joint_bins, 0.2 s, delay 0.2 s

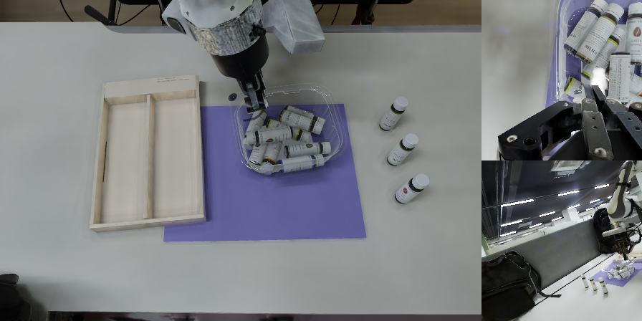R joints -53 31 40 -132 -10 150 74, 497 -49 80, -4 26 -96, 99 14 0, 0. Camera 836 -81 553, -44 0 -90, 1 100 -1

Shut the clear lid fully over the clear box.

111 114 146 123 138 118 122 124
